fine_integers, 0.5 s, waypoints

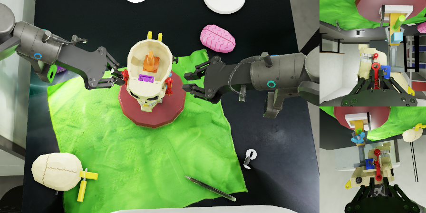R 372 -45 210, 15 82 -56, -97 22 6, 17. L 398 93 171, -22 -84 -50, 97 -23 -3, 8. Camera 105 19 891, 30 -1 -95, -3 -100 0
37152,-4511,21034,-14010,18039,8101,1681,39817,9267,17118,17912,14425,-10657,781

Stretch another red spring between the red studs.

37157,-4483,21028,-14023,18051,8090,1674,39700,9161,17211,18027,14533,-10726,0
